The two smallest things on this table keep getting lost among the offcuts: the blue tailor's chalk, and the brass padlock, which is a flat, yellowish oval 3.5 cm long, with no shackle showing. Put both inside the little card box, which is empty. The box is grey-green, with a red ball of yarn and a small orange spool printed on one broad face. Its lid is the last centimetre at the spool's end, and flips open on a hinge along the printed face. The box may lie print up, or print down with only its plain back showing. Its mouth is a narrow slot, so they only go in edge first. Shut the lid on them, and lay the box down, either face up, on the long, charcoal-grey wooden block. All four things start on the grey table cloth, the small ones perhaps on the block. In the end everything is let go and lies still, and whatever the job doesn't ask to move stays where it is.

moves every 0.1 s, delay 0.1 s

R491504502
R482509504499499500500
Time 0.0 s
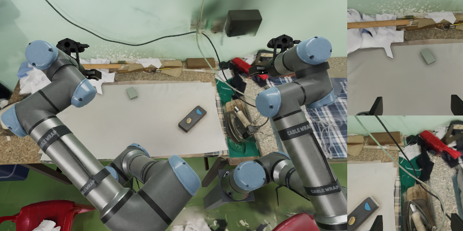C559 R595661399497587550600501503088 L412661390496587549600503504087

R459520509498497500500
R440530513497495500500
R421539517496494499500
R409545519495493499500
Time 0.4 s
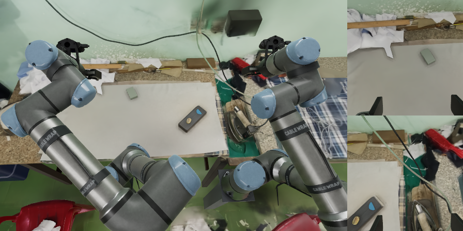C559 R585666401496588548600501506088 L412661390496587549600503504087

R401549520494493499500
R397551520494493499500
R395552520493493498495
R394553520493493498495
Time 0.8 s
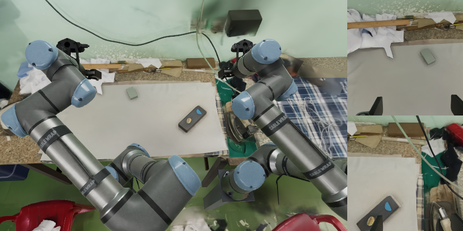C559 R558679408494590543599501513088 L412661390496587549600503504087

R394553520493493498494
R394553521492493498490
R394552521492493498495
R393552521491494498500
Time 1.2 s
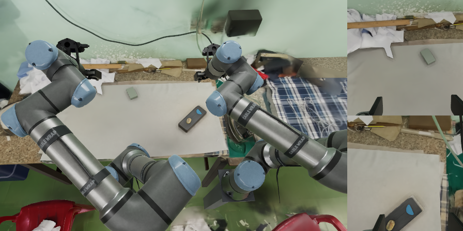C559 R536690413493593537598500518082 L412661390496587549600503504087

R393553521491494498500
R393553521491494498500
R393553521491494498500
R393553521490495497500
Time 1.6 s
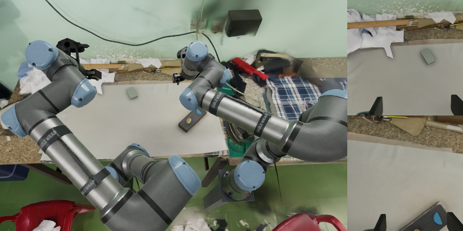C559 R508705420493596528597500523080 L412661390496587549600503504087

R393553521490495497500
R394553521489495497500
R394554521489495496495
R394554521488496496495
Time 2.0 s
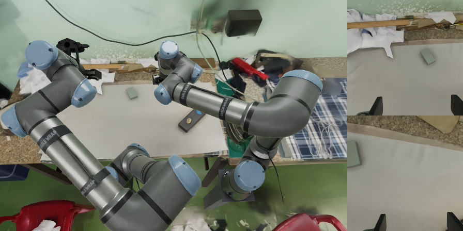C559 R486715426494598521596500527080 L412661390496587549600503504087

R394554521488496496494
R394554521488496496490
R396555520488496496500
R399556520488497495500
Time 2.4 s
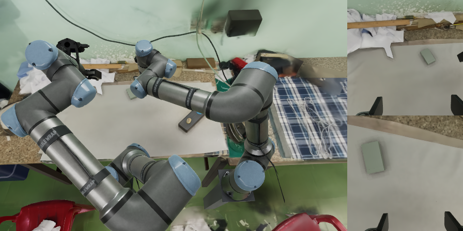C559 R460728432496599510595500530075 L412661390496587549600503504087

R414559516489497496500
R428562513491498496500
R451557508494498497500
R470550505496499498500
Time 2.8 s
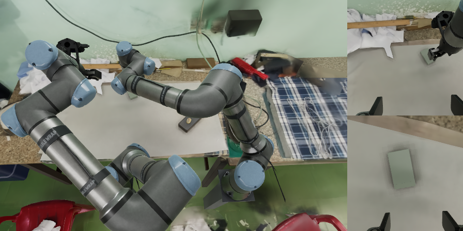C559 R440742437499600502595500532070 L412661390496587549600503504087

R483535502
R492523501
R495512500
R497506500
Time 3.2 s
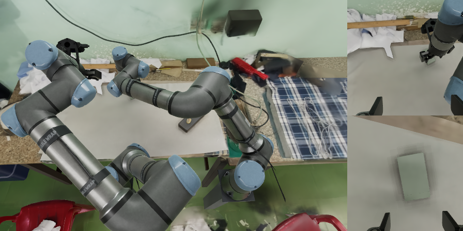C559 R437750438501600500595499532070 L412661390496587549600503504087

R498503500
R498502500
hold
hold
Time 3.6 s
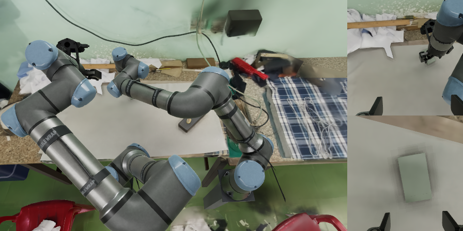C559 R436751438501600500595500532070 L412661390496587549600503504087

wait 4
R500504505500497500500
R498509510500495500500
R496522520500490500500
R495532529500486501500
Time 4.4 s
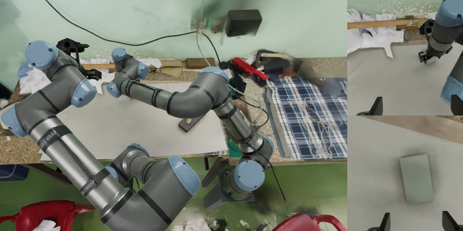C559 R436752439500600500594500535070 L412661390496587549600503504087

R495539529500487501500
R496543526500488500500
R498537518500492500494
R499531512500495500494
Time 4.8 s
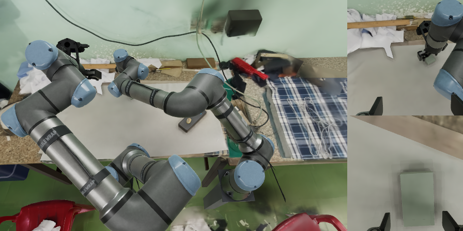C559 R434761445500600500589500545070 L412661390496587549600503504087

R500521507500497500460
R501513504500499500460
R501507503500500500460
R501504502500500500460
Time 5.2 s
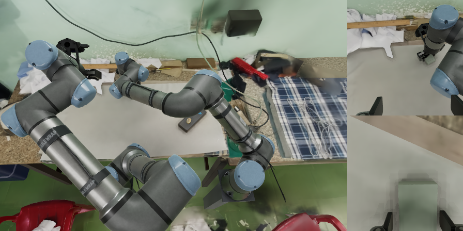C559 R434766447500600500588500547055 L412661390496587549600503504087

R501502501500500500460
R501502501500500500460
R501502501500500500460
R501502501500500500460
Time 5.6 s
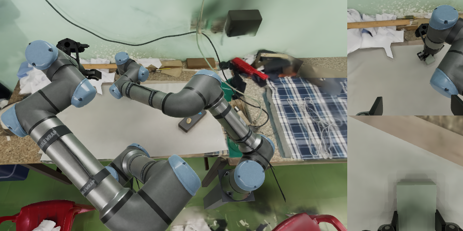C559 R434766447500600500588500548048 L412661390496587549600503504087

R502501500
R502501500
R502494500
R502487500
R505468498499503499490
R508450497499505499490
R521434490496515498490 L508502501501501500500
R534426483493523497490 L516503501502502500500
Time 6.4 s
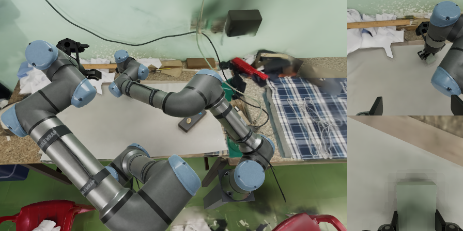C559 R436757446501600498590500543048 L412661390496587549600503504087

R550422475487533496490 L539508503506506500500
R562421469483539495490 L560513505509509500500
R570421464477542495490 L580517507515513499495
R574421461473543496490 L595520508519516499495
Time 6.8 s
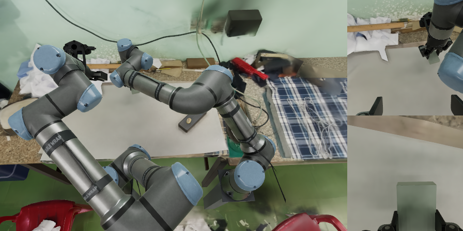C559 R449739439501599485599501515048 L425663391499584555600502497087

R576420460467541498490 L604521508524519497493
R577420459464540500490 L609522508528522496490
R577419459459537504490 L612522507532524494493
R576419458456535507490 L613522507535525492500
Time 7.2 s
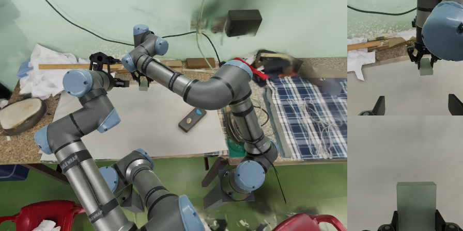C559 R467720428491590457598501481048 L450669392513569571598501481081

R575418458452531512490 L608521506537526490494
R574417459450529515490 L604519504538526488500
R573417460448525520490 L593517502535524487500
R572417462447523523490 L583515500532522486495
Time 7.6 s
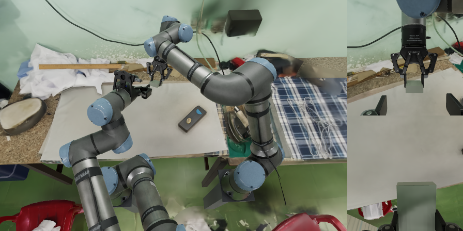C559 R483704419471568433592500460048 L472673394532546583593501463077

R567421466448520526490 L571513498528520486494
R563425469449518527490 L563512497525518487495
R554435475455515526490 L556512498523517487493
R546445480461513523490 L552512500521515488495
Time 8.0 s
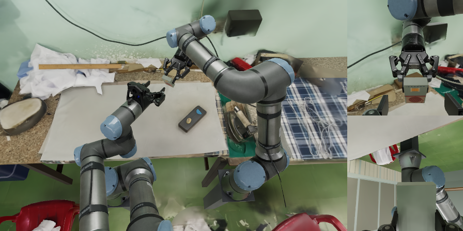C559 R499685409449526418585500447048 L488675395549523584587500450072

R533459487471510518490 L547517505517513489500
R522471492480507512490 L543521510514510491500
R513482496488504507490 L535522512510507493500
R507490498494502504490 L527522513506505496500
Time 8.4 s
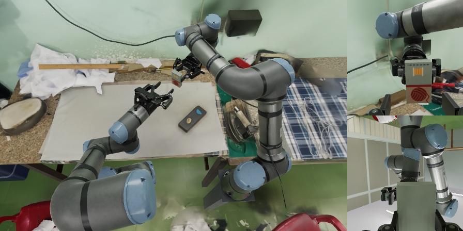C559 R507676405441498420580500441048 L499679397558507581581500441069

R504494499497501502490 L517516510503503498500
R502497500 L510510507
R501498500 L505506504
L503503502
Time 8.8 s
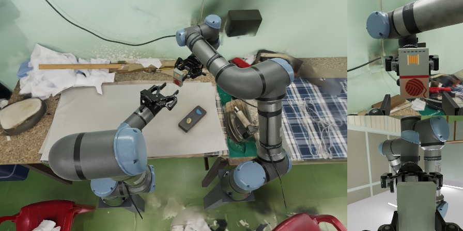C559 R507675405440496420580500440048 L502682398560505580580500440069

L501501501
hold
hold
hold
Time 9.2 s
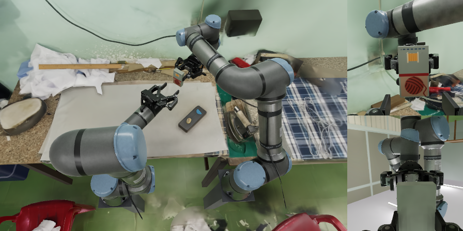C559 R507675405440495420580500440048 L502683399560505580580500440069

hold
L504500505500499499500
L508500511
L514500520500499498496
L519500528
L519500527500500499493
L517501524
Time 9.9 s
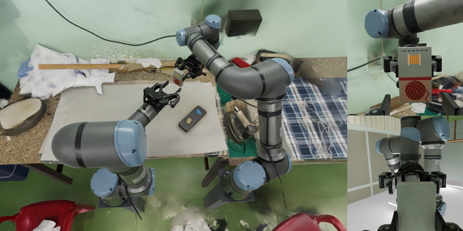C559 R507675405440495420580500440048 L506683404560504580580499440066

L512501517500500499460
L508501511500500500460
L504501506500500500460
L502500503500500500460
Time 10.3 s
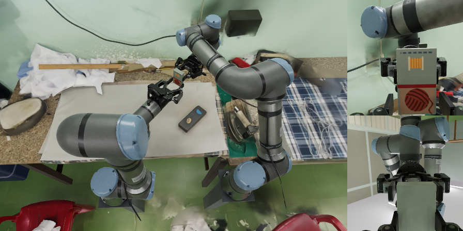C559 R507675405440495420580500440048 L509683407560504580580499440051

L501500501500500500460
L500500501500500500460
L500500500500500500460
L500500500500500500460
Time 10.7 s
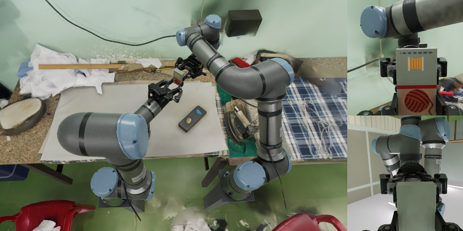C559 R507675405440495420580500440048 L509683408560504580580499440048

hold
R500500500500500500514
hold
R501499500500500500516
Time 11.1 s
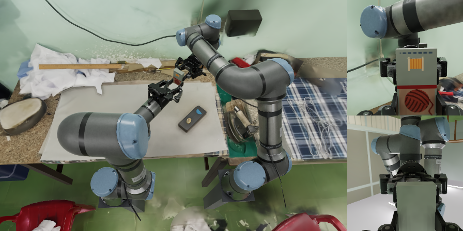C559 R507675405440495420580500440048 L509683408560504580580499440048

R501498500501500499516
R500492500503500498516
R500485500506500496500
R500476500509500494500
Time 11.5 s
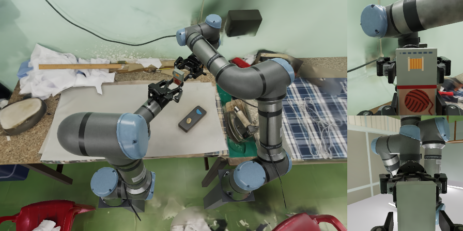C559 R507674405440497420580499440064 L509683408560504580580499440048

R499469499512500492500
R499470499512500492500
R499474499510500493500
R500481499507500495460
